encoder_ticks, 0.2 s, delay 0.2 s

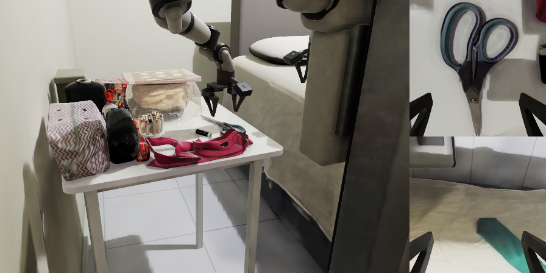R joints -55 73 -73 -141 -8 57 -57, 320 -186 143, 5 -1 -100, 100 0 5, 89. L joints -55 42 -71 -97 -40 -28 -66, 399 88 61, 0 1 -100, -18 98 1, 89. Camera -586 576 421, 85 -36 -38, -39 -92 0
1421,2879,1213,445,1962,2700,1394,89,1422,2524,1236,944,1592,1727,1293,89

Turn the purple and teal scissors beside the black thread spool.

1421,2879,1213,445,1962,2700,1394,89,1455,2475,1252,1017,1552,1713,1312,64
